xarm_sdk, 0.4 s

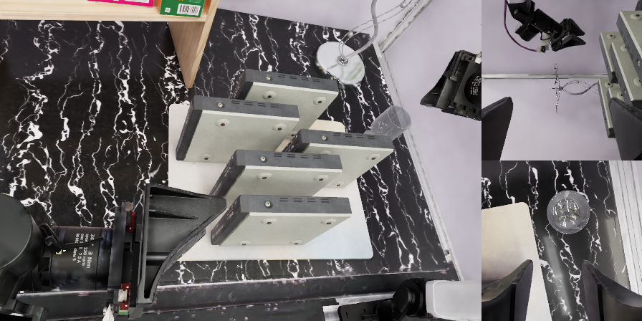R 362 -400 235, 66 -18 -73, -26 -97 0, 44. L 118 107 315, -9 -100 0, 0 0 -100, 86. Camera 5 202 697, 42 -33 -85, -14 -94 29
right.set_servo_cartesian([361.7, -400.3, 234.7, 179.6, -43.4, -14.6])
right.set_gripper_position(433)
left.set_servo_cartesian([118.1, 107.0, 314.7, -90.0, 0.1, 174.7])
left.set_gripper_position(840)

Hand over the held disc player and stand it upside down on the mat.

right.set_servo_cartesian([361.1, -400.1, 236.8, 179.6, -43.8, -14.5])
right.set_gripper_position(429)
left.set_servo_cartesian([118.1, 107.0, 314.8, -90.0, 0.0, 174.7])
left.set_gripper_position(850)
